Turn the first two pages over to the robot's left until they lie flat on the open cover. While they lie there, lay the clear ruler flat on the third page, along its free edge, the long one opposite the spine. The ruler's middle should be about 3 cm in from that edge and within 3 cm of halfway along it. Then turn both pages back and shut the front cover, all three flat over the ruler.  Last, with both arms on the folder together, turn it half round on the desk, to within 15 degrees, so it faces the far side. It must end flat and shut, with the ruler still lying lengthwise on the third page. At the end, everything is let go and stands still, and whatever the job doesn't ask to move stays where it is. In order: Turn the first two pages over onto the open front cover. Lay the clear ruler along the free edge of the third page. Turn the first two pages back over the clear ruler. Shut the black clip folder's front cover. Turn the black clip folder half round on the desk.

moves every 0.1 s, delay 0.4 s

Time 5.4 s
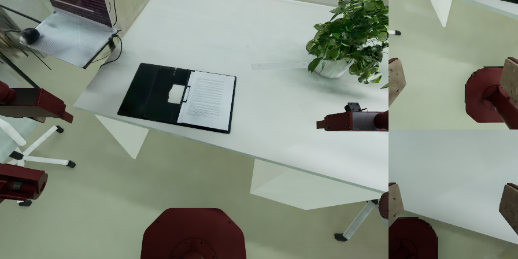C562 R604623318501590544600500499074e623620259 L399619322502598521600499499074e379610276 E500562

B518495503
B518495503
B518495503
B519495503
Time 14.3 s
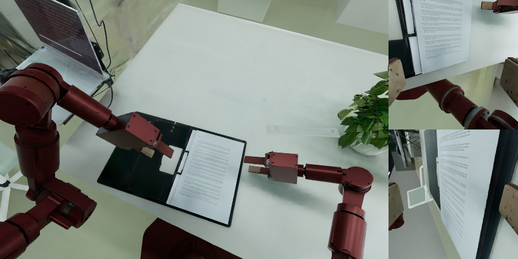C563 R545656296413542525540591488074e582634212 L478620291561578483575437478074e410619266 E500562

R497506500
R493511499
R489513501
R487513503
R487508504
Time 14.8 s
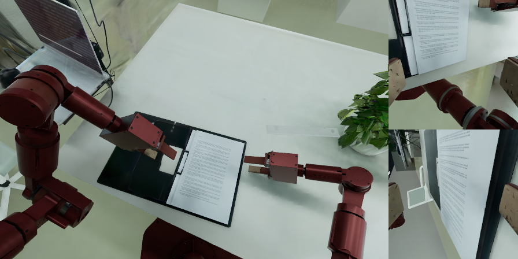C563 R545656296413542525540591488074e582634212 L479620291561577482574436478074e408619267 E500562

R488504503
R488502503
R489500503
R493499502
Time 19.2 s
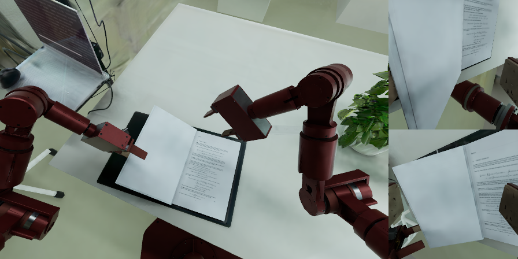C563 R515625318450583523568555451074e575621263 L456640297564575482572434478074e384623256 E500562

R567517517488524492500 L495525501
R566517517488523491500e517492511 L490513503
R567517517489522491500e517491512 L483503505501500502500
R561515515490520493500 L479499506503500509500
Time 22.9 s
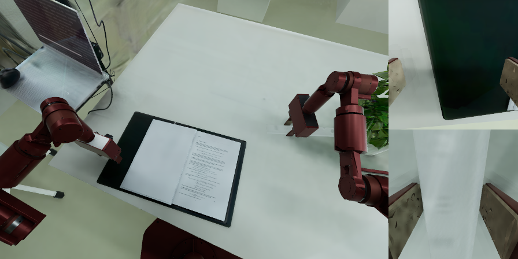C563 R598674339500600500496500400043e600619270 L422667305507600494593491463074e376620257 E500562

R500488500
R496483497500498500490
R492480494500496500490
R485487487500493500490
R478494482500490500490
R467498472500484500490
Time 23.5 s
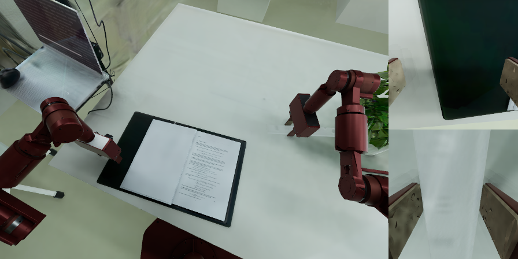C563 R598672338500600500496500400043e600618270 L422667305507600494593491463074e376620257 E500562

R459497465500480500490
R453497459500477500490
R451496458500475500490
R450497457499475500490
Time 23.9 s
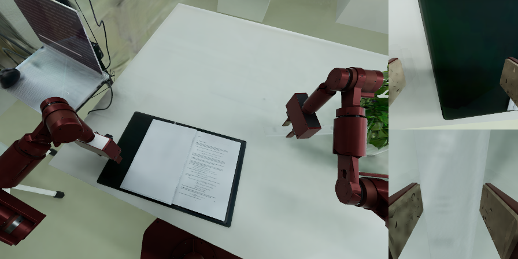C563 R590665332500600501510500400043e598621267 L422667305507600494593491463074e376620257 E500562

R450497457499475500490
R450496457500474500490
R450496457500474500490
R451496457500475500490e475505480
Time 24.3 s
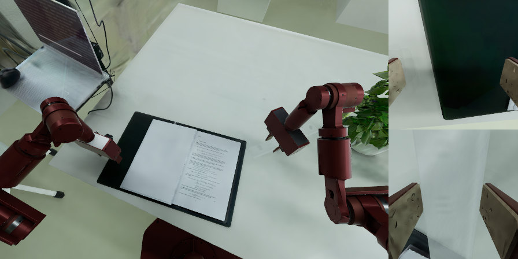C563 R573664318501600501539501408043e592626258 L422667305507600494593491463074e376620257 E500562

R450496457500475501490e474503481
R453496460500477501490
R459496464500480500490
R466498471500484500490
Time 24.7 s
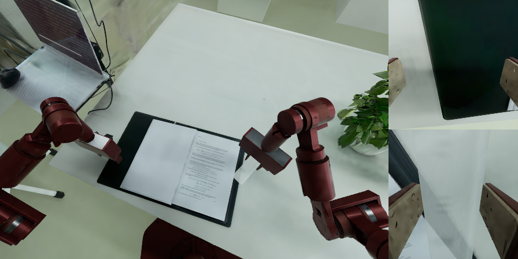C563 R552663300501600501571500429043e585630251 L422667305507600494593491463074e376620257 E500562

R474500478500488500490
R483510486500492500490
R489519490500495500490
R495519495e509504497
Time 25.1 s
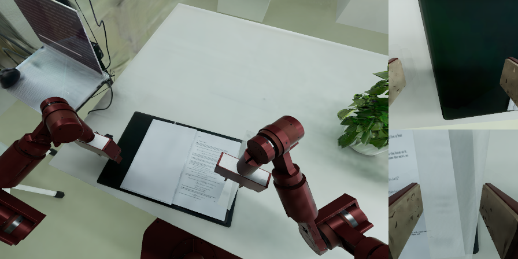C563 R531661281501600501592500460043e575631243 L422667305507600494593491463074e376620257 E500562

R499515499e510503501
R501508501
R500502500
hold
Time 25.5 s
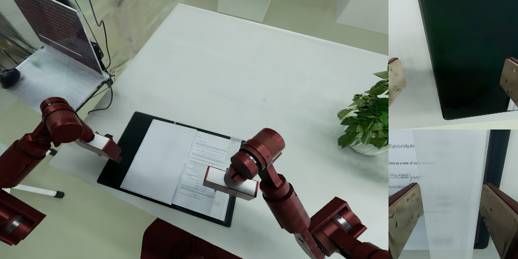C563 R524666275500600500595500470043e572631240 L422667305507600494593491463074e376620257 E500562

hold
R500500500500500500533 L501501500
R500500500500500500533 L502502500
R500500500500500500512 L503504499
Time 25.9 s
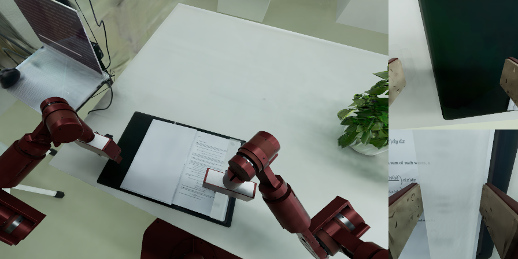C563 R524669275500600501595500470043e574632240 L422667305507600494593491463074e376620257 E500562

L504505499
R502500505500499502500 L505506499
R503499511501499505500 L505507498
R504499518502499507500e518501508 L504508498
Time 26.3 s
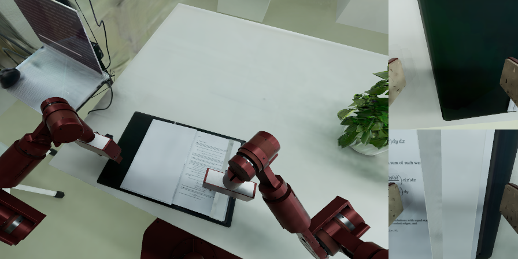C563 R524669275501600501595500470075e574632240 L422667305507600494593491463074e376620257 E500562

R505499522503499508500e520501509 L503507499
R503499517503499509500 L502506499
R500500508503499510500 L502505499
R499501503502500509500 L501504500
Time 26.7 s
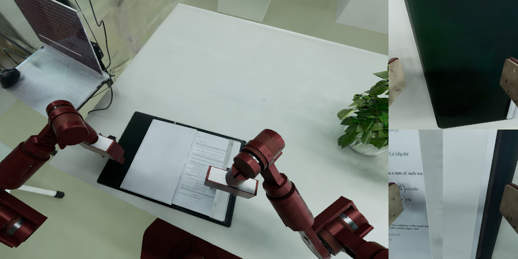C563 R525669278496600501596504472075e577632241 L424669305507600494593492463074e377620256 E500562

R499501500502501507500 L501503500
R499500500501500504500
hold
hold
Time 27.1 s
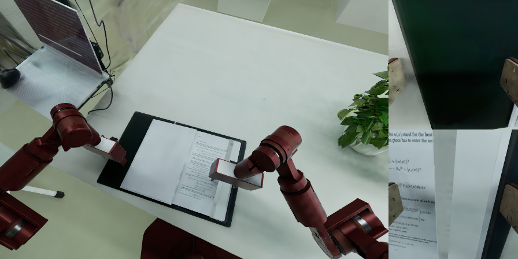C563 R525668284484599505595517474075e584633241 L425672305507600494593492464074e378621255 E500562

hold
hold
R499500500 L500502500500501500500
R498500500 L500503500
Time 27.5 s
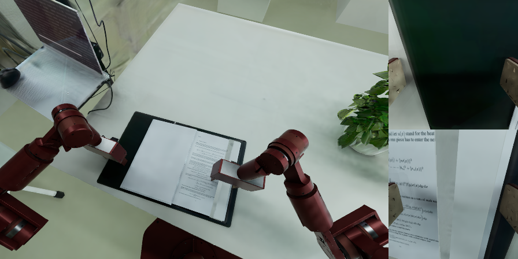C563 R525668284477597507594524474075e587634238 L425672305507600494593492464074e378621255 E500562

R498500501 L503501499
R497500501 L506500498
R497500501 L506500498
R497500501 L504500498
R498500501 L502498499
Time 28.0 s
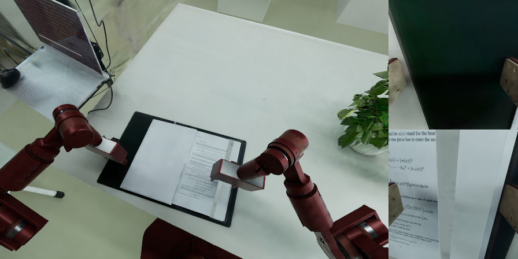C563 R525669284477597506593524474075e587634238 L425673305507600494593492463074e378621255 E500562

L502496499
L502494499503501498500
L501493499507501495500
L500494499509500493500
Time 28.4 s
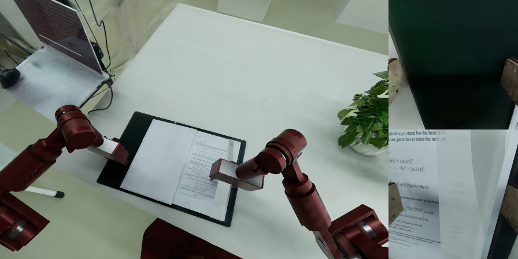C563 R524669284477597506593523473075e586634238 L426673305506600495593493464075e379621255 E500562

L500495499509500492500
L500496499509500491500
L501496498509500491500
L501493499506494489500
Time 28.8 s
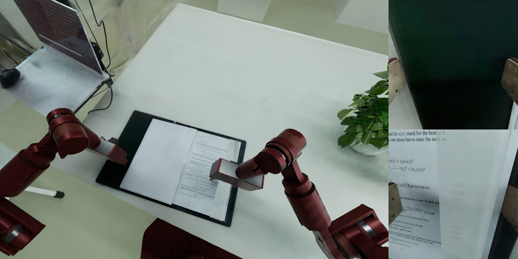C563 R524669284478597506593523473076e586634238 L426670304510599502592491463076e376622251 E500562

L502491501503489486500
L503490501501489484500
L502490501501489484500
L502489501501489484500
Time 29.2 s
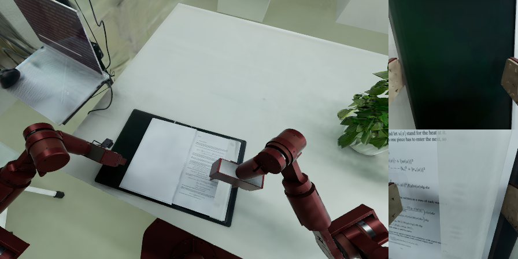C563 R524669284478597506593523473076e586634238 L426668305521597514591486462076e370624242 E500562

L502489501501490484500
L501488501501491484500e503505472
L502487500501491484500e506506471
L503493499500494490500
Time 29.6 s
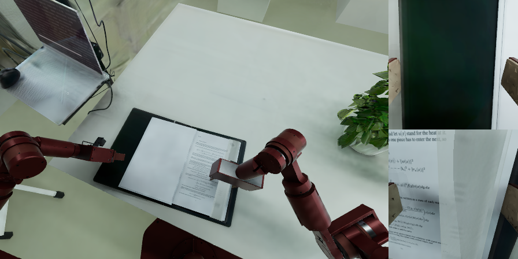C563 R524669284478597506593523473076e586634238 L426664306538590523591467475076e367625231 E500562

L502499498500498497500
L502500499
L502500499
L503499499
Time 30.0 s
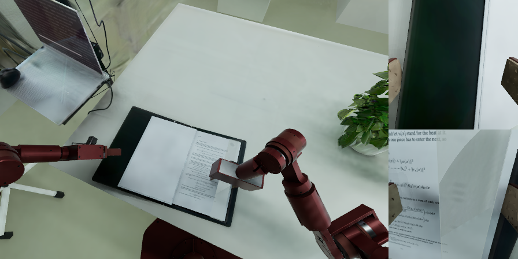C563 R524669284478597506593523473076e586634238 L426659307554577532584447487076e367627219 E500562

L503499499
L502500499
L502500499
L502500499
L502499499
L503499498
L503500498
hold
L502500499
L504486499496501495500
L507472498494503492500
R502494499501500502500 L510461498491504489500
R505488498502500505500 L512456498488504488500
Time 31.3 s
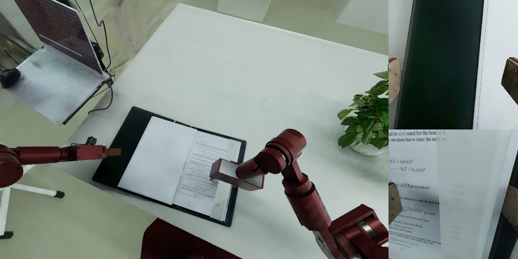C563 R525669284478597506593523473076e586634238 L426658307555577533583446487076e367628219 E500562

R509481500503500509500 L516453499487503490500
R512475500503499512500 L521451498487502492500
R509471509505500519500 L528452496489501497500
R504468518507500525500 L535453494491501500500
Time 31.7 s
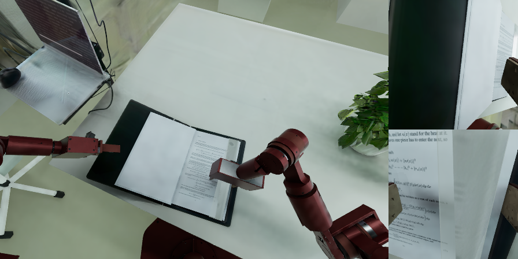C563 R524667284475596508593526474076e587634238 L431646305567572521574434491076e366626228 E500562

R502459525508501532500 L543456490496501502500e529491547
R502451530510501539500 L547459487500501504500e536489546
R496453527510501537500 L551467486501501505500
R489453525508501536500 L556470485501501505500
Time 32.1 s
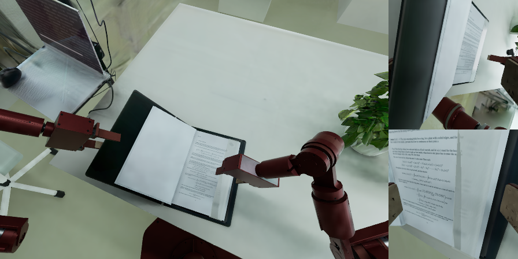C563 R527657286457589512586545477076e594636233 L439629304573568509568427503076e367623244 E500562

R476458519507500530500 L558477484501501504500
R470464515506501523500 L558484483501501504500
R466467511505500520500 L558491482500502505500e556487519
R467471509504500518500 L555496484500502505500e552487512
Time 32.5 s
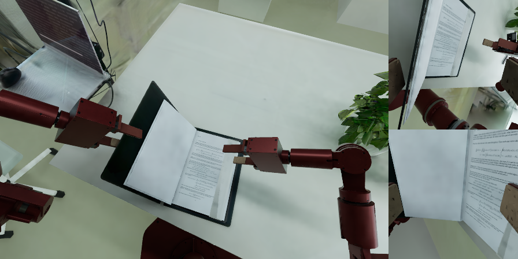C563 R525635299415547524546588489076e600636222 L461611298568573505573431506076e383617265 E500562

R476480506502500513500 L547501486500503503500
R485487503501500508500 L540505487501504502500
R493494501501500503500 L531505489500504501500
R498499500 L525505492500503500500e506492505
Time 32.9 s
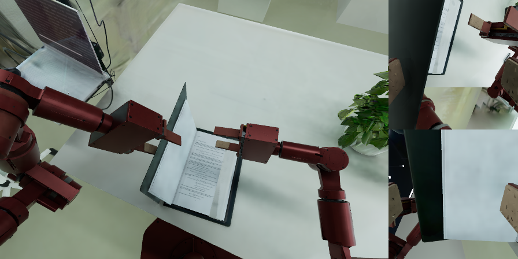C563 R513619305404512527512599498075e589636220 L486606291563577504577437505076e404611276 E500562

R506503498 L507501498e492492509
R512506496499499498500 L490496503500499500500
R519512495498499493500 L479491507500497499500
R524516494497500490500e516501498 L472488510500497499500
